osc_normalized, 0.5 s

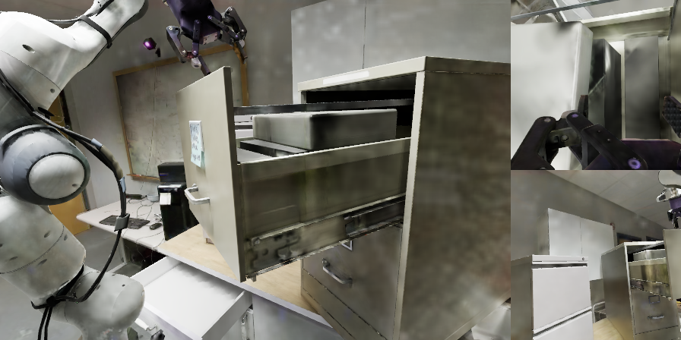R 213 -267 775, 9 -48 -87, -81 48 -35, 76. Camera -179 -588 690, 80 55 -23, 55 -83 -5

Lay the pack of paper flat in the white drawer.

[0.032, -0.016, -0.193, 0.138, 0.238, 0.002, -0.74]
